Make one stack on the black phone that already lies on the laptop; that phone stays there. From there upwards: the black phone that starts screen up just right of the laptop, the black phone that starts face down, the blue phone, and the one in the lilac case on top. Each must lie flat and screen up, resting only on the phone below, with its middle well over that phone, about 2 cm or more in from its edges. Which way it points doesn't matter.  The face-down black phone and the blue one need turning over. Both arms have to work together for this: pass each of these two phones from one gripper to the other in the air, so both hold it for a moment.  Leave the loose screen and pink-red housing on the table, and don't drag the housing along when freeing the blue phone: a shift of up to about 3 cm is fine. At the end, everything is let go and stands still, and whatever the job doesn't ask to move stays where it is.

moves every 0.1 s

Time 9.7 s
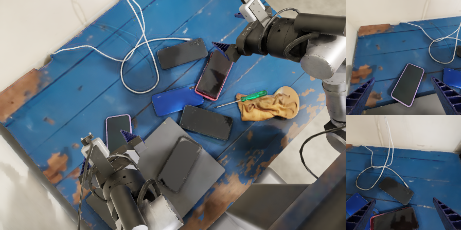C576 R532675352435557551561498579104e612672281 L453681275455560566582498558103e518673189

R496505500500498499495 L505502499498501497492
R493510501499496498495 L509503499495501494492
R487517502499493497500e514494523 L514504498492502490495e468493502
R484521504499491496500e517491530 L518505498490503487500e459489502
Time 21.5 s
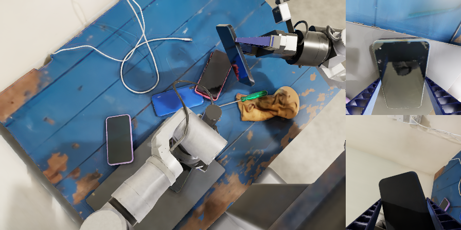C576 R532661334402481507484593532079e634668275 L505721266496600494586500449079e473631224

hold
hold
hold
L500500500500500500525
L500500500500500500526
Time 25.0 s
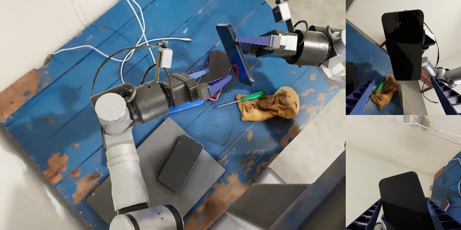C576 R532661334402481507484593532079e635668275 L530670319587508548535422449103e486647228

L514492518502498491500
L513493514501499494500
L509495511501499496500
L508495509501499497500
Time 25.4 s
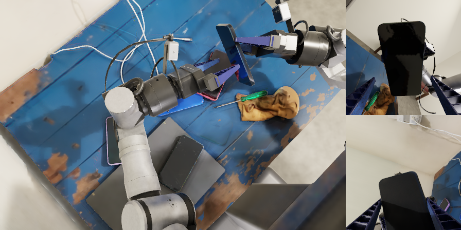C576 R532661334402481507484593532079e635668275 L535668325587500549530420448103e491647233

L505496506
L505497504
L504498504
L506499504
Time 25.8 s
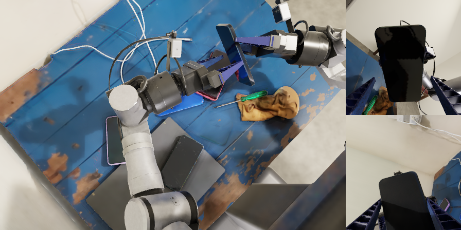C576 R532661334402481507484593532079e635668275 L537667327587499550529420448103e492647234

L505500504
L505500503
L505500503
L504499502
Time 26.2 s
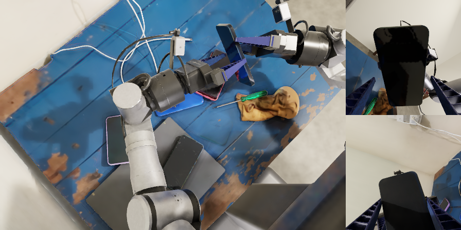C576 R532661334402481507484593532079e635668275 L539667328587499550529420448103e493647235

L502499501
hold
hold
hold
L500500500501500500460
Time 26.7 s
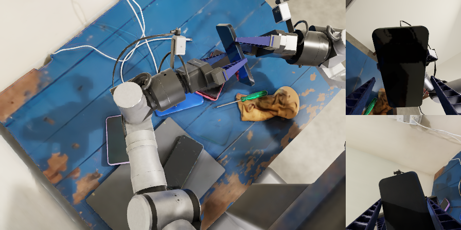C576 R532661334402481507484593532079e635668275 L539667328587499550529420447096e493647235

L500500500501500500460
L500499500500500499460
L500500500500500500460
L500500500500500500460
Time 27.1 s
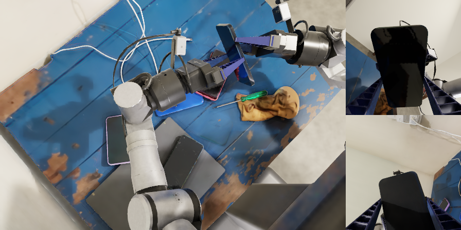C576 R532661334402481508484594532079e635668275 L539667328587499549529420447074e494647235

L499500500500500500460
hold
hold
hold
hold
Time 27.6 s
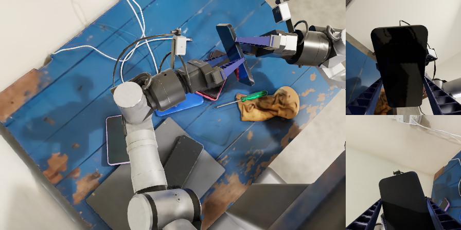C576 R532661334402481508484594532079e635668275 L539667328587499549529420447074e494647235

R500500500500500500516
R500500500499500500516
R500500500499500500514
hold
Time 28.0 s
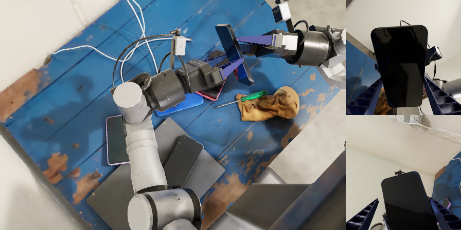C576 R532660334402481507484594531093e635668276 L539667328587499550529420448074e493647235

hold
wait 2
R508502505501499499500 L492500494
R516503510502499499500 L482502487499500501490
R509511508508497496500 L478510479497501508490
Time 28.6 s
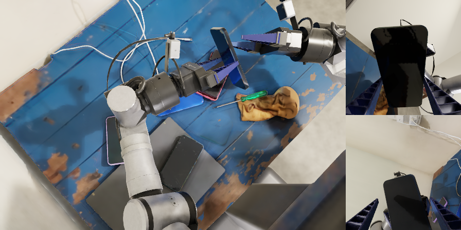C576 R535662336402483505485593534093e636667278 L534668324587502549531420448074e490647232

R498518500512494493500 L482516473495503515490
R495513498508495495500 L491511481496503511490
R492514496509494494500 L493511482496503511490
R488520493513492492500 L491517477495504515490
